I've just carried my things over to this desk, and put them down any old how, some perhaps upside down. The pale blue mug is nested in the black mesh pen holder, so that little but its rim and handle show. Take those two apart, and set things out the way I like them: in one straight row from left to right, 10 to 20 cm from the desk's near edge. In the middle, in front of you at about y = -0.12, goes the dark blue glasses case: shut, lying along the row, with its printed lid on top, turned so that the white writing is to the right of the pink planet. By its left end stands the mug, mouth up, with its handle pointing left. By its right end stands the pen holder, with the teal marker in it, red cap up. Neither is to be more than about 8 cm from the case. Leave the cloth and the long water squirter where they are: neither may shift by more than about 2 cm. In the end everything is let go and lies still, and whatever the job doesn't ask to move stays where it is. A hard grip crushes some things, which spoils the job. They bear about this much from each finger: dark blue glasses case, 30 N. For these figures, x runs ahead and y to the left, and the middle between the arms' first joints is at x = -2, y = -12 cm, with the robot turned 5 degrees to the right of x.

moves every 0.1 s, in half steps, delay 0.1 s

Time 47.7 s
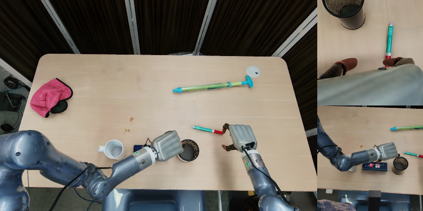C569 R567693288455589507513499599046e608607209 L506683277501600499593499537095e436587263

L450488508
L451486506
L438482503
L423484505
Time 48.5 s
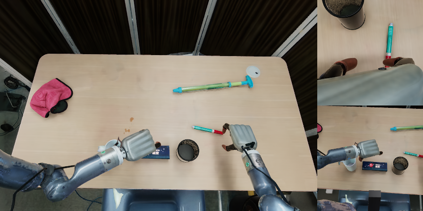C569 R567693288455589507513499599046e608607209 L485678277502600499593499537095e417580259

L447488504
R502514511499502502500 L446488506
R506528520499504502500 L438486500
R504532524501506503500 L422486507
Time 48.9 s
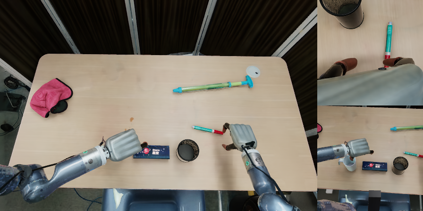C569 R568695290455589507514499599046e607609209 L472675276502600499593499537095e408575254

R500522514 L447486508
R503530521501504503500 L450486508
R506538530500506504500 L447486504
R503538528500506504500 L443488506
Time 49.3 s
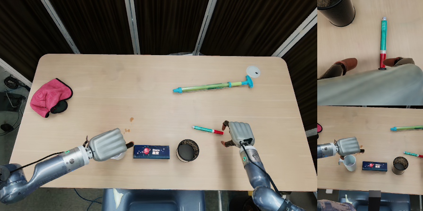C569 R570701294453588509518499598046e605614211 L460673276501600499593499537095e402571250

R501530524 L456488505
R501526517502502501500 L465490506
R500520514502502501500 L471492505
R500516512499502502500 L476492504
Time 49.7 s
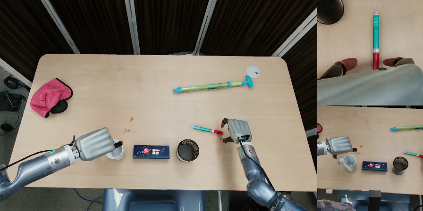C569 R571707298452587511521499598046e601620213 L452671277501600499593499537095e400568247

R500512512 L482494502
R501510510501502503500 L483494504
R500510507 L483494504
R500510507 L483494504
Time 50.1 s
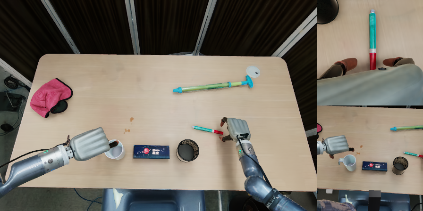C569 R571710300451587512523500597046e599622214 L449671277501600499593499537095e399567246

R500512507500502500500 L486496503
R498506506 L491496503
R498502503 L496496502
L498498503
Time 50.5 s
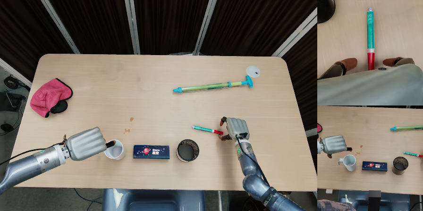C569 R571712301451587512523500597046e598624215 L446670277501600499593500537095e398567245

hold
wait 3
R500518500
R500536500
R497540498
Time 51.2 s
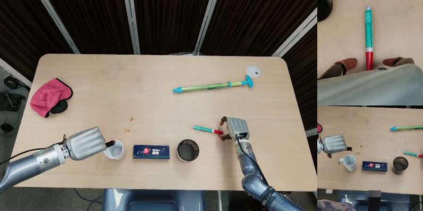C569 R572713302451586513524499597046e597625215 L446670277501600500593499537095e398567245

R497534498
R498526499
R498522499
R497512501500500500462
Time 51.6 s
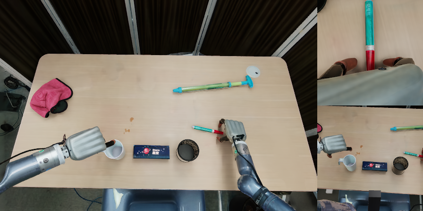C569 R572720302451586513524500597046e593630215 L446670277501600500593499537095e398567245

R497504501500500500462
R497500501500500500491
hold
hold
